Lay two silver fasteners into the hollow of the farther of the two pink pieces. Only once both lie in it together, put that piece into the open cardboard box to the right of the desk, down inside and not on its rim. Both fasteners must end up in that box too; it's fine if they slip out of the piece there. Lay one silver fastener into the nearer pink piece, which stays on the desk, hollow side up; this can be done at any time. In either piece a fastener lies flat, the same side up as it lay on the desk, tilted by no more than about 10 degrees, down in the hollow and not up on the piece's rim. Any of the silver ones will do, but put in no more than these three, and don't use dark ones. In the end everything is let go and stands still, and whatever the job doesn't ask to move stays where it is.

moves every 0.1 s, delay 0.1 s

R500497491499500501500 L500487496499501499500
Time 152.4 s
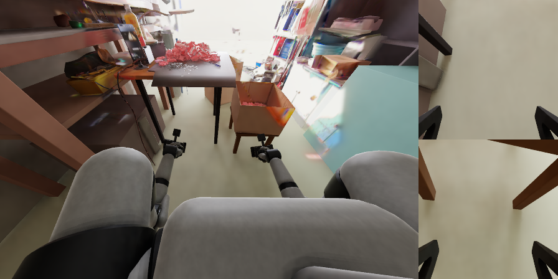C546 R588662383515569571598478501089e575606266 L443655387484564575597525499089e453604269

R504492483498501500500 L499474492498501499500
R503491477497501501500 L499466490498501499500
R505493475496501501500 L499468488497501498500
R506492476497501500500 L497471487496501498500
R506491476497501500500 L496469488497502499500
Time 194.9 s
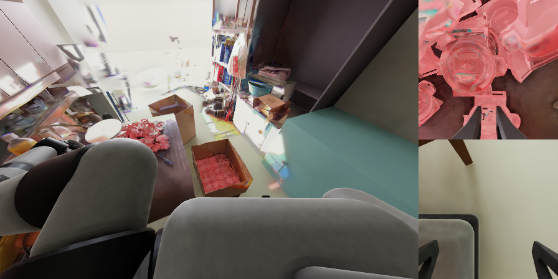C545 R584714296499593537600501499089e575605221 L366631345520592533584501446014e409548264

L515497474497492501500
L520502468497490501500
L517501471497492501500
L517496476499492502500
L522496477500491501500
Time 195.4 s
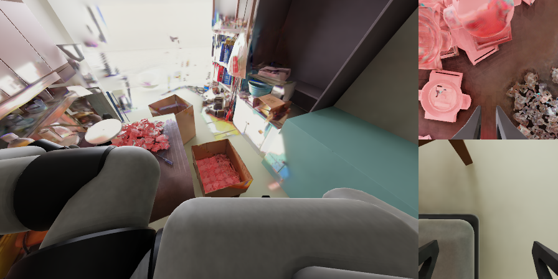C545 R584714296499593537600501499089e575605221 L375632331515593532591500459014e407530259

L526495477500492500500
L513495488501495501500
L515495488499494501500
L522497482497490501500
L528498478496489500500
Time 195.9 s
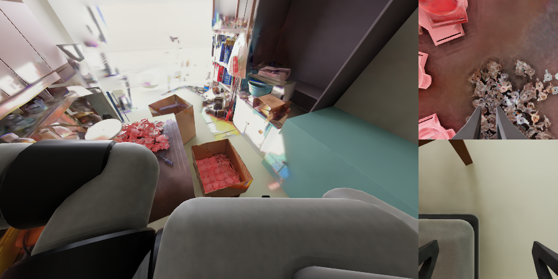C545 R584714296499593537600501499089e575605221 L387631323510594533596500471014e410519257

L525499476495489500507
L526497477495489501507
L528497477495489501505
L517499485497493500500
L516499485496493500505
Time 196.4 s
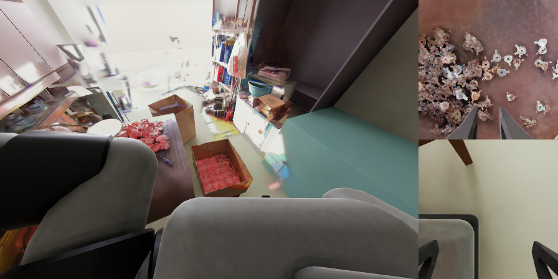C545 R584714296499593537600501499089e575605221 L401631313506596528599498486020e412512255

L521498480495490501505
L533500475495490500500
L519500484497494500500
L517499485497493500500
L519499482496491501500
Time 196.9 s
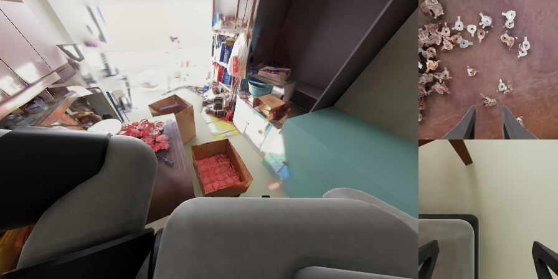C545 R584714296499593537600501499089e575605221 L410631305500597523600500500024e413510253

L526500480495492499500
L516500487497494499500
L511502491498495500505
L510504491498495500505
L512506490498496500500
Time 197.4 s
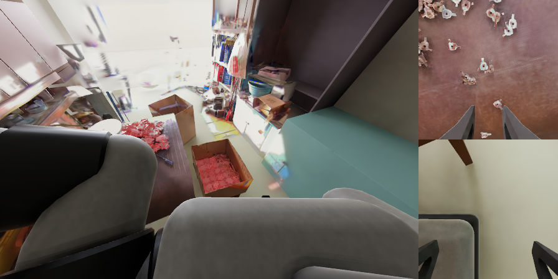C545 R584714296499593537600501499089e575605221 L418632299497598518599501510028e413510253

L510504493
L507506494
L503508496
L502509496
L500509496
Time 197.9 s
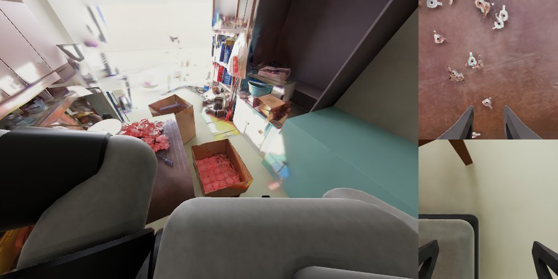C545 R584714296499593537600501499089e575605221 L420634298498598518599500512029e412512253

L500508497
L501507497
L501504497
L500502497
L499501498
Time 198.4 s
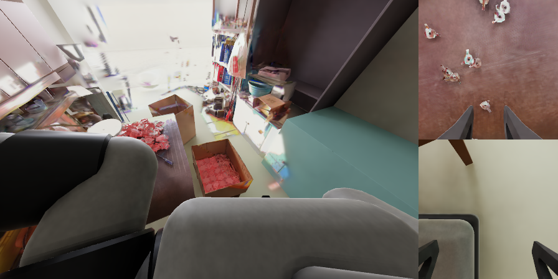C545 R584714296499593537600501499089e575605221 L421637297498598517599500513029e412514254

L499501498
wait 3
L499501501499500500493
L498503502500500500493
L499504502
L500504501
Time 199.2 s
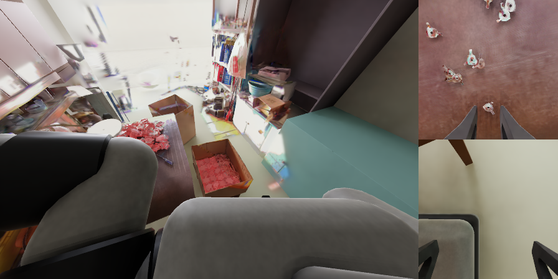C545 R584714296499593537600501499089e575605221 L420638297498599517599500513021e411515254

L500504501
L500503502
L500502502
L500501503
L500501503
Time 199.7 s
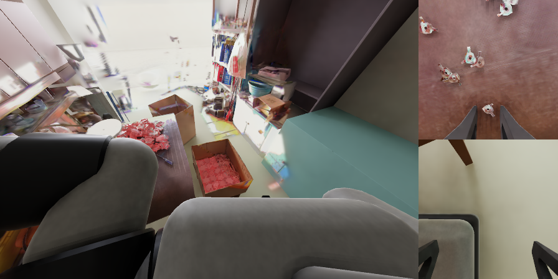C545 R584714296499593537600501499089e575605221 L420640296498599516599500513021e411517254

L500501503
L500501503
L500501503
L499501503
L499501503
L499501503
L500501503
L500501503500500500485
L499501503500500500485
L499501501500500500494
L499498499
L499498499
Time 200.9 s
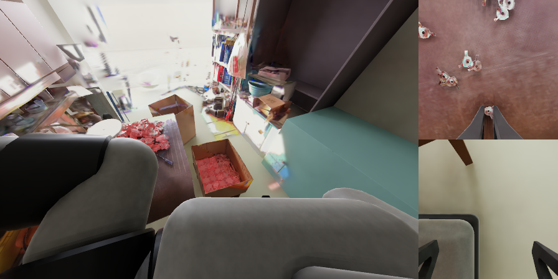C545 R584714296499593537600501499089e575605221 L421640297498599516599500512008e411516254

L499498500
L500487501501500500493
L500477501501500500493
L495473505501501499493
L491475507
L482483513501505499493
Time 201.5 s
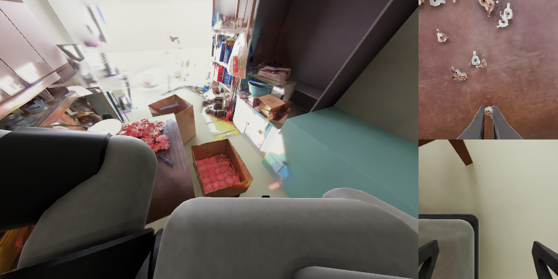C545 R584714296499593537600501499089e575605221 L418632298498599517599500511008e413511253

L474490520503509499493
L475494518503509500493
L478497516502508499493
L477499519502510498493
L470498522503510499493
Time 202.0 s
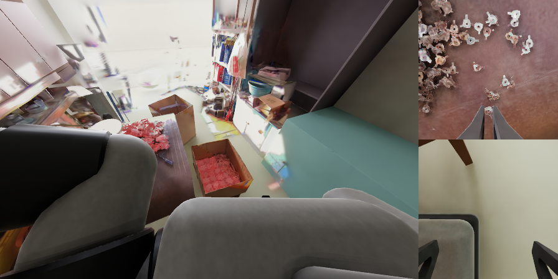C545 R584714296499593537600501499089e575605221 L405629308501597523600500496008e413509253

L474501518502510498493
L474501518502510498493
L474500519502510499493
L474500520502510499493
L475501521503510498493
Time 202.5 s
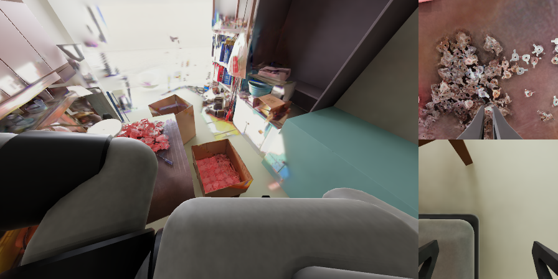C545 R584714296499593537600501499089e575605221 L390629318506597525597500478008e411514256

L474501520503510498493
L475501519502510498493
L475501520502511498493
L475501520503510498493
L475503518502510498493
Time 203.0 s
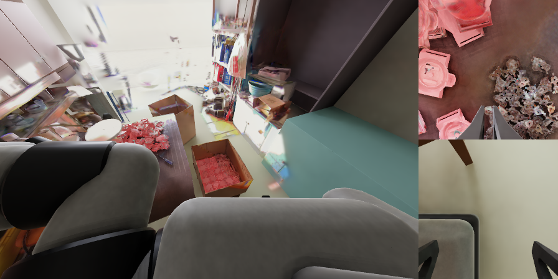C545 R584714296499593537600501499089e575605221 L374628329512595529592501460008e408525259

L479504516502509497493
L484503514502507497493
L490504508500505498493
L493505507500505498493
L493505507501504498493
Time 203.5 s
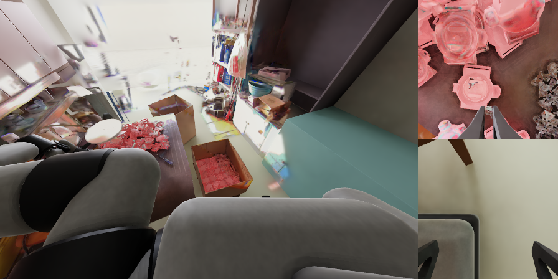C545 R584714296499593537600501499089e575605221 L365628337516594530586501449008e407538260

L494506506501503498493
L498506505500503498493
L502505504
L503503504
L501502504
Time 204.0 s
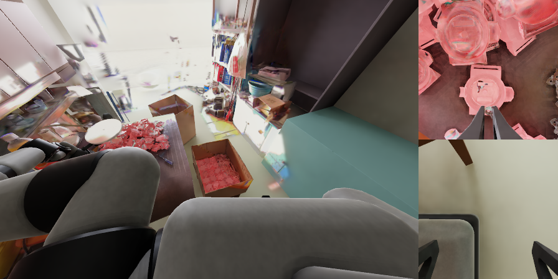C545 R584714296499593537600501499089e575605221 L363633337519594529584500446008e407548261

L500503503
L502503503
L503499503
L502496504
L501495504
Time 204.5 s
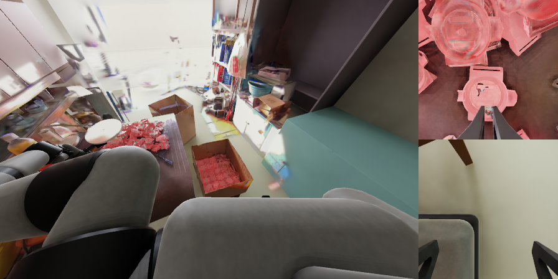C545 R584714296499593537600501499089e575605221 L363636337519594529584500446008e408550261

L501494504
L501495503
L501496502
L500496502
L500498501
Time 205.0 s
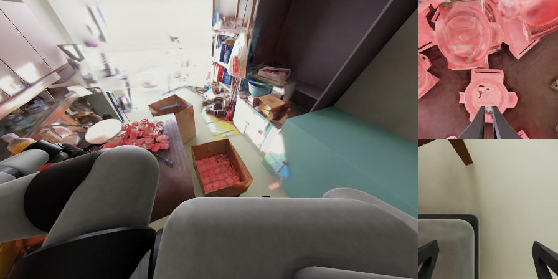C545 R584714296499593537600501499089e575605221 L363635338519594529584500446008e408550262

hold
hold
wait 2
L501502500500496500493
L502503501500492500493
L502505501500493500493
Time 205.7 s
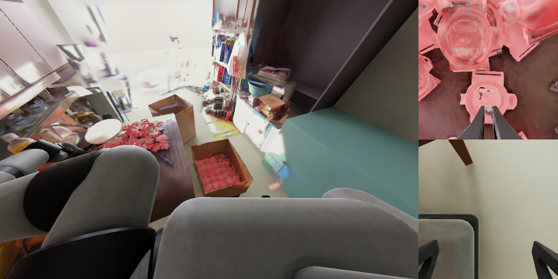C545 R584714296499593537600501499089e575605221 L363634340518593532586500450008e408550262

L500505498500496500493
L500507497
L500509497
L500510497
L501509498
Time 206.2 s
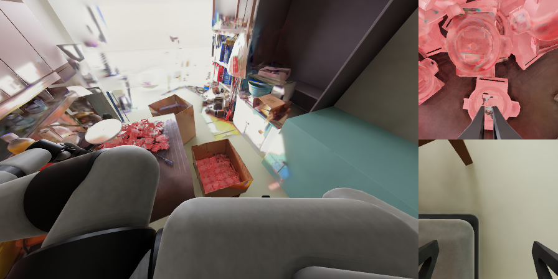C545 R584714296499593537600501499089e575605221 L363636340518593533588500452008e408550262

L500506498
L499503498
hold
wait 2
L499500499499499501514
L500500499500499501506
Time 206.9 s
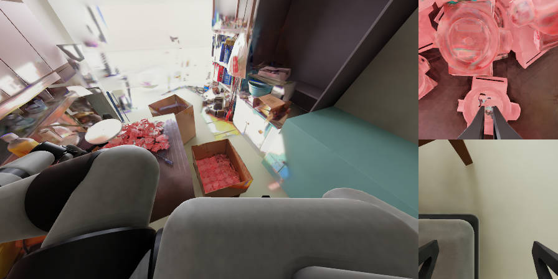C545 R584714296499593537600501499089e575605221 L363637339518593532588500453009e408552262

hold
hold
hold
hold
hold
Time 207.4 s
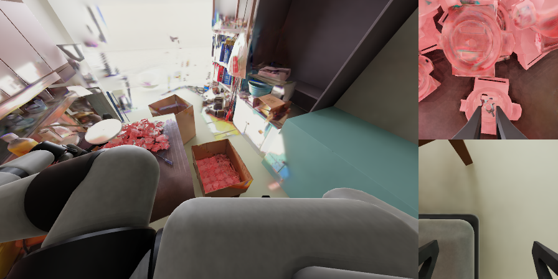C545 R584714296499593537600501499089e575605221 L363637340516593533588501453013e408551262

L500492500
L500484501
L498482501499501501509
L498485501498502501509
L501494501496506502538
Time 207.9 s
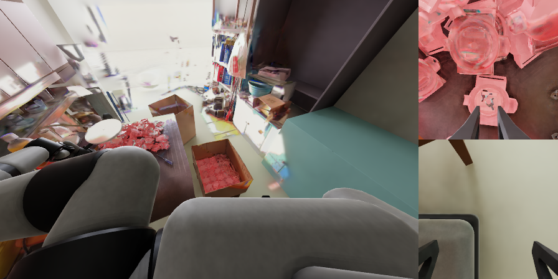C545 R584714296499593537600501499089e575605221 L363632339516593532588501453021e407548261

L503499502495509503534
L504501505496507502539
L504502504497506501522
L502499503498503500511
L500498502
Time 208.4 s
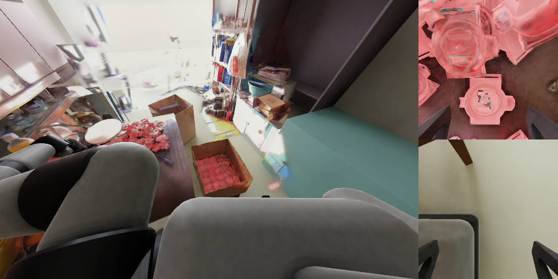C545 R584714296499593537600501499089e575605221 L364634339515596522582500443072e408549263

L500497502
L500498501
L500498501
L500498501
hold
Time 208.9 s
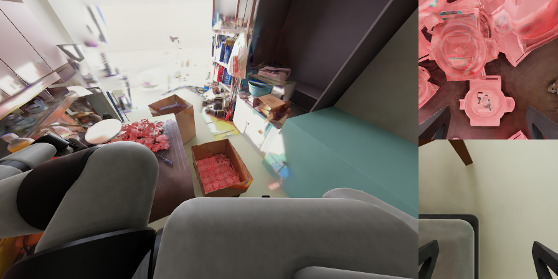C545 R584714296499593537600501499089e575605221 L364633340516596522582500443073e408550263

hold
L500504500
L499508500500499500500
L500509500
L501507501
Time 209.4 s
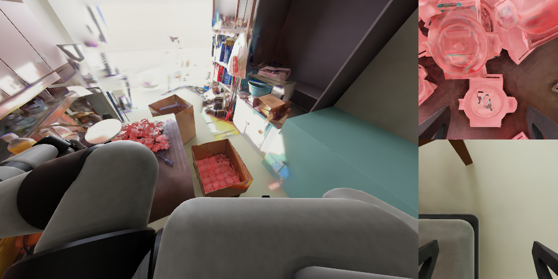C545 R584714296499593537600501499089e575605221 L364636339515596522583499444073e409552264

L500505502
L500503502
L501503503
L500504502
L500503502
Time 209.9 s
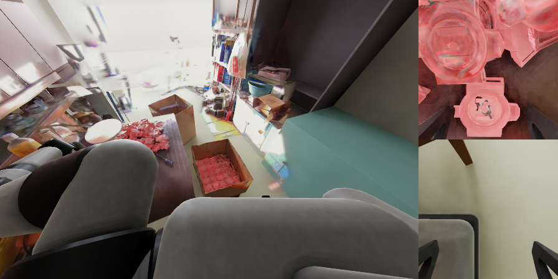C545 R584714296499593537600501499089e575605221 L364639339515596522583499444073e410554265

L500500502501500500495
L500498502501500500495
L500498502501500500490
L500499501501500500490
L500499501501500500490
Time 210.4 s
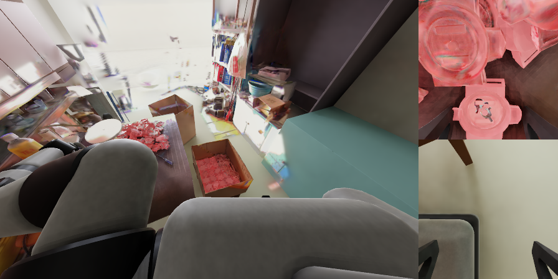C545 R584714296499593537600501499089e575605221 L364640339515596522583499444059e410555265

L500498502501500500490
L500498502501500500490
L501499501500500500495
L500499501500500500495
L499500500500500500495
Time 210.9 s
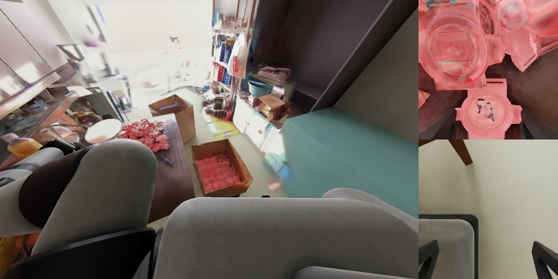C545 R584714296499593537600501499089e575605221 L364639340516596522583499444057e410555265

L499500499500499500505
L499500498
hold
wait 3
L499499497
L499497494
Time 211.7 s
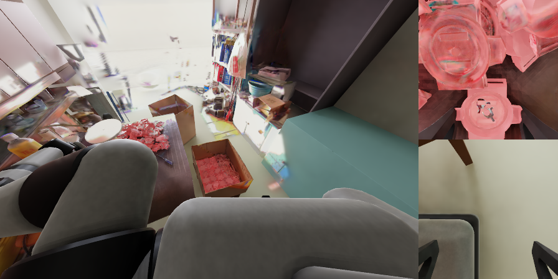C545 R584714296499593537600501499089e575605221 L364639340516596523583500444057e409553264

L498489494
L499482496
L501479492
L504480486
L509490473498498501500
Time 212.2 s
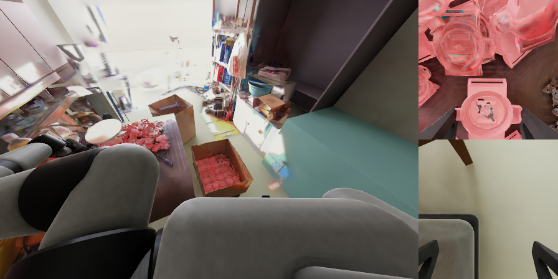C545 R584714296499593537600501499089e575605221 L366631338517595525584500445057e407543262

L512495467498497502500
L510497470498498502500
L509495474499498501500
L514494474501498501500
L515493473501498501500
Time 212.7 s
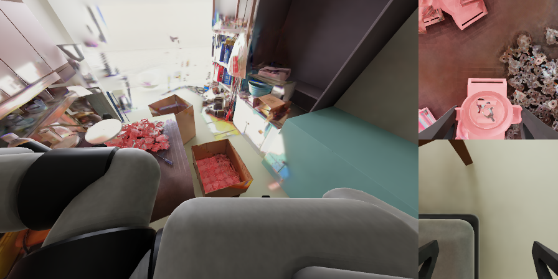C545 R584714296499593537600501499089e575605221 L373631321515596523586499449057e408525259

L512493477
L510493483501498501500
L509495486
L508497487
L506497491501499500500
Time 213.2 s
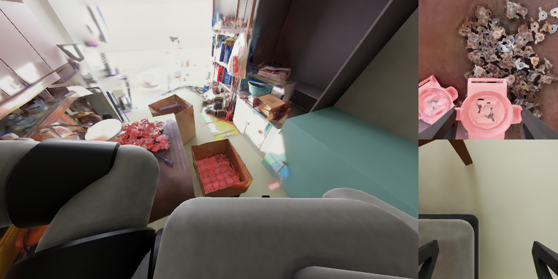C545 R584714296499593537600501499089e575605221 L379630311513596523587500452057e411515258

L503497496
L502497497
L503497496
L504498493
L504498494500499500500
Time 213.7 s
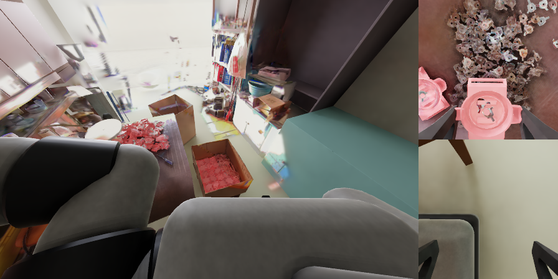C545 R584714296499593537600501499089e575605221 L381630308513596524588500452057e412513257

L504498495
L503498496
L502498497
L501498500
L501498501
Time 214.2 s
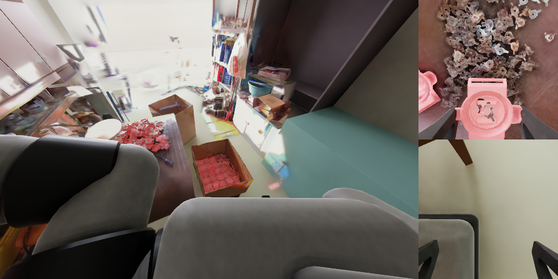C545 R584714296499593537600501499089e575605221 L382630306513596523588500453057e413511256

hold
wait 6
L513499505500498500500
L526500510500496500500
L534500513500496499500
L532499514500497500500
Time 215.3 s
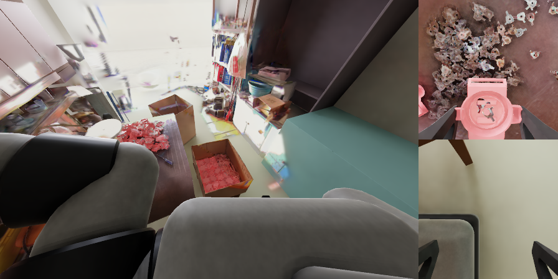C545 R584714296499593537600501499089e575605221 L391630308512596525590499457057e413510256

L534499514500497500500
L521498511
L521499512500498500500
L525500513500497501500
L538499518501498499500
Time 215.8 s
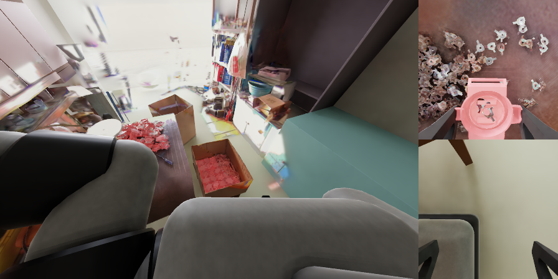C545 R584714296499593537600501499089e575605221 L403630313510596525593501462057e413510255

L525500512
L522499512500499500500
L526499514500498501500
L538499519501498499500
L525501513
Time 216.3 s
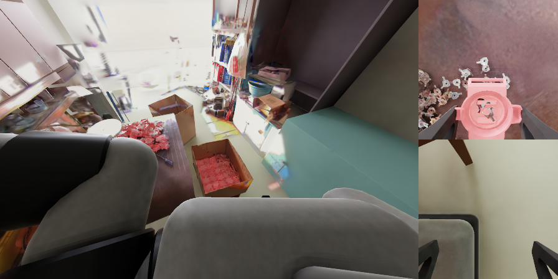C545 R584714296499593537600501499089e575605221 L418630319509596525594500466057e411515256

L523500513500502499500
L527500515500503500500
L536500519500504499500
L526501512500503498500
L524500513500502499500
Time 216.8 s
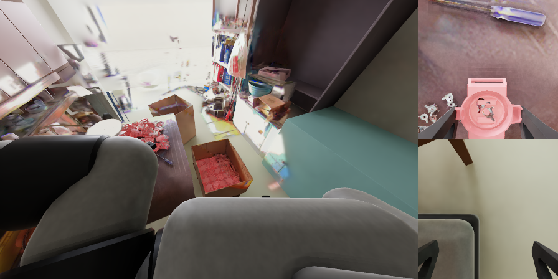C545 R584714296499593537600501499089e575605221 L432630326511596525592499462057e409524258

L527500515500503501500
L537500520501504499500
L526500513501503498500
L524499514500502499500
L526499517500503501500
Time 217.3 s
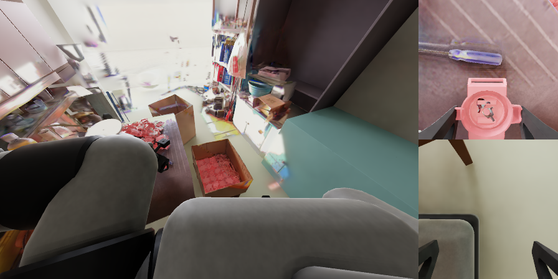C545 R584714296499593537600501499089e575605221 L442631331510597523591500458057e408537262

L537499522501503498500e508532518
L524500515e507516514
L521498515501503500500
L524498519501503502500
L534499522501504500500
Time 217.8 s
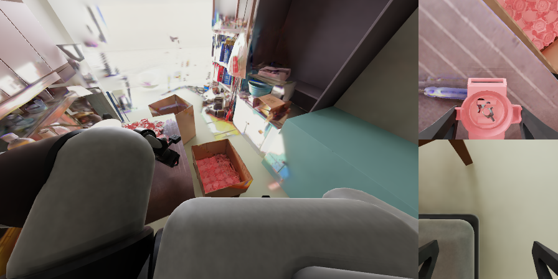C545 R584714296499593537600501499089e575605222 L456630339512596524589500455057e412545269

L525499514501503499500
L521497516502502501500e516476527
L523496522502502502500e522468535
R499496502e502501498 L533488528503504501500
R495497505e501505495 L528482529505503498500
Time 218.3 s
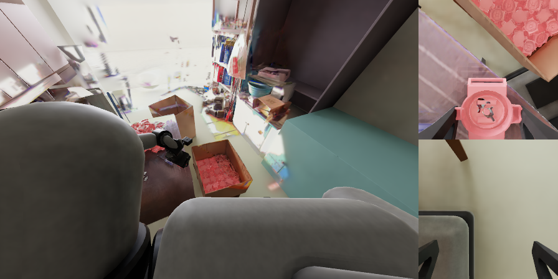C546 R585714295500593537600500501089e576606220 L469635340513597521588498452057e421544277

R499505499 L524492524503503500500
R502508491 L526504516499502500500
L537504516499504500500
R500498503 L529497516502504499500
R500498502 L526498516502503499500
